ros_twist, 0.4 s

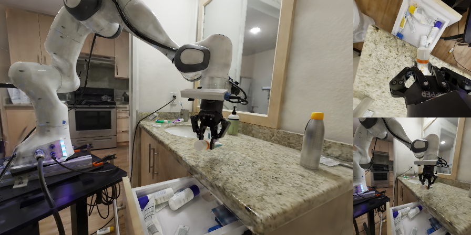R 607 247 72, -3 -8 -100, -100 5 2, 38. Camera 812 -218 229, -58 81 -14, 81 59 4

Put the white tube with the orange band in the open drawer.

twist: {linear: {x: -0.023, y: -0.139, z: 0.001}, angular: {x: -0.10, y: 0.01, z: -0.34}}
gripper: {position: 0.000}
